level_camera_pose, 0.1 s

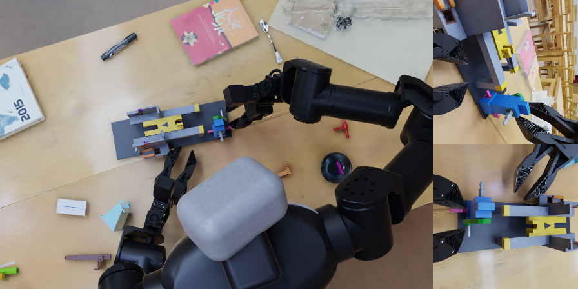R 39 1313 294, -48 87 -10, -20 0 98, 31. L -91 1360 201, 31 42 86, 94 0 -34, 28. Camera 1403, 0 99 16, 100 0 0
R510828324452587490480500598031 L477840300531542586594500466028

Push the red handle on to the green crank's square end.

R510828324452587490480500598032 L477840300531542586594500466030
